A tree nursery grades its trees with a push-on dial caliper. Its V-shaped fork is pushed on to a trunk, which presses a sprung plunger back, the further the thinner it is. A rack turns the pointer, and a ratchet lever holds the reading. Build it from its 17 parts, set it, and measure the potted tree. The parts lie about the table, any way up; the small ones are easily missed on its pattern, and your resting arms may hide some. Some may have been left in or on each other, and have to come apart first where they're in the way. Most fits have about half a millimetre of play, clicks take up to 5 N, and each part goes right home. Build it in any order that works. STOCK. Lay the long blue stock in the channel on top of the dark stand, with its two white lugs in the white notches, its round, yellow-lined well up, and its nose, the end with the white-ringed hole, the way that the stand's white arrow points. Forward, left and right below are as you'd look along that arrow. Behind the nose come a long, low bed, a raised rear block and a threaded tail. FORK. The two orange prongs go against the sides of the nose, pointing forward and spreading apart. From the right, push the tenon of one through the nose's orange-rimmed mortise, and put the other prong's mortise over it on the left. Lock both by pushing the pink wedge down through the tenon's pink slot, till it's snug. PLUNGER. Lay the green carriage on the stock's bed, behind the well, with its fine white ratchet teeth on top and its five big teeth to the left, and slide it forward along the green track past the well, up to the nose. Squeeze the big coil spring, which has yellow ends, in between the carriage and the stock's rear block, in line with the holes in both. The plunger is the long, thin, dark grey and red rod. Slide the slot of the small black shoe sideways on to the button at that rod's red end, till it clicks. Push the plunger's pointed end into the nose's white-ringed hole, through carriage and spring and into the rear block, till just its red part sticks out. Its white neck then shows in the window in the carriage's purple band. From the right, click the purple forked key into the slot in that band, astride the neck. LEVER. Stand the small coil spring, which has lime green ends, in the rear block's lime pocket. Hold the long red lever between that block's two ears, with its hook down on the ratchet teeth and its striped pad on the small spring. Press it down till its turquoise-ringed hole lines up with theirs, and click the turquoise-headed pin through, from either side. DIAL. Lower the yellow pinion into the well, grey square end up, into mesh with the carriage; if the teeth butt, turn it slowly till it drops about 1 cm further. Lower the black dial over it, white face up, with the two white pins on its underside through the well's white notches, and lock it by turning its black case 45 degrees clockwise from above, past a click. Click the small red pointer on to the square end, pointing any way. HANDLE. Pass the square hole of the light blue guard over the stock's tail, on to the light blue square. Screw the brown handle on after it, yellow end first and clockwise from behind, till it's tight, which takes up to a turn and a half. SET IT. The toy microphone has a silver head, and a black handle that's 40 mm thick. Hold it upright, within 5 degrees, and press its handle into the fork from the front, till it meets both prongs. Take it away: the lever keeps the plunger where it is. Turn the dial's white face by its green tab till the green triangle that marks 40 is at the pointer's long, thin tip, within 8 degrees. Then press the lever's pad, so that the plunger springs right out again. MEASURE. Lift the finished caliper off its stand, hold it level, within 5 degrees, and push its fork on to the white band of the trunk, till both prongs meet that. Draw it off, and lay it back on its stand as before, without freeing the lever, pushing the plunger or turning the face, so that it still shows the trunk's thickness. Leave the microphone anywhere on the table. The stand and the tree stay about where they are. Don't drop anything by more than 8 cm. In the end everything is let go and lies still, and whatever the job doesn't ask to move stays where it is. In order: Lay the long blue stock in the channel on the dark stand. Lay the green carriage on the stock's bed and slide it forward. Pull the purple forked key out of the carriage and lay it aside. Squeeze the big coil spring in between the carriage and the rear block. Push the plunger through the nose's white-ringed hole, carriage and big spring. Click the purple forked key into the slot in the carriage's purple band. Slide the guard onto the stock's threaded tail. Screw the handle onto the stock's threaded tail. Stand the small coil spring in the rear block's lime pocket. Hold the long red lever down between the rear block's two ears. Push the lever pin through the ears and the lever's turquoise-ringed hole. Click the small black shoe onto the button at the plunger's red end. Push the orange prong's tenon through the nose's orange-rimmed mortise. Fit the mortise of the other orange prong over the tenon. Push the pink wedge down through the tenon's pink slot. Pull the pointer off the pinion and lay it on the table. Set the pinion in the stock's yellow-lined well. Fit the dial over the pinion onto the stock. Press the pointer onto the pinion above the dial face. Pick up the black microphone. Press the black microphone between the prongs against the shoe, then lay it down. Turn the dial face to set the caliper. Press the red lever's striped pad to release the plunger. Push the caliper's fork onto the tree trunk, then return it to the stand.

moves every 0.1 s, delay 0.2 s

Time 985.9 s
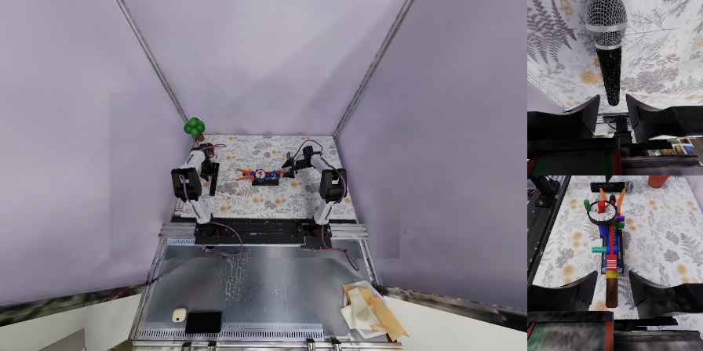C560 R529714379407536499498499600067 L414729372501600502600499500053

R500503498
R500503498
R500503498
R500502499
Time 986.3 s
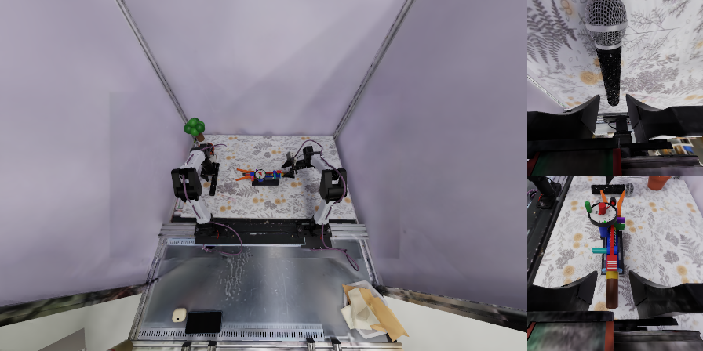C560 R528714378406535498498499600067 L414729372501600502600499500053

hold
hold
hold
R496504504502500499500
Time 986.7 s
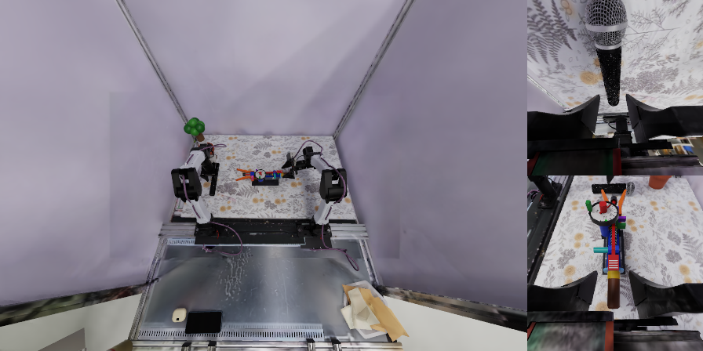C560 R528715378406535498498500600067 L414729372501600502600499500053

R491508508503501499500
R488513506502501499495
R487515504501501499495
R489512503
R491510504
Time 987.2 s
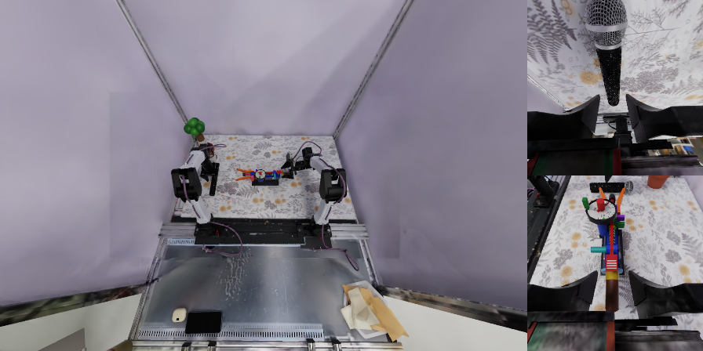C560 R527717378406534499499499600065 L414729372501600502600499500053

R493509504501500498500
R494508503
R494508502
R494510502
